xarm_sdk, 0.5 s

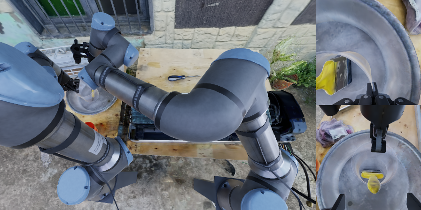R 472 404 171, -17 48 -86, 93 37 3, 88. L 432 536 76, 3 -7 -100, -30 95 -8, 4. Camera 77 3 761, 41 9 -91, 11 -99 -5
right.set_servo_cartesian([471.6, 403.6, 170.9, 178.2, -30.2, 112.8])
right.set_gripper_position(850)
left.set_servo_cartesian([432.4, 536.0, 76.5, -175.7, 0.3, -162.5])
left.set_gripper_position(35)

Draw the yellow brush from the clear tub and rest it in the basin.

right.set_servo_cartesian([465.2, 422.0, 131.4, 179.2, -30.7, 112.1])
left.set_servo_cartesian([432.6, 536.2, 76.7, -175.7, 0.3, -162.5])
left.set_gripper_position(2)
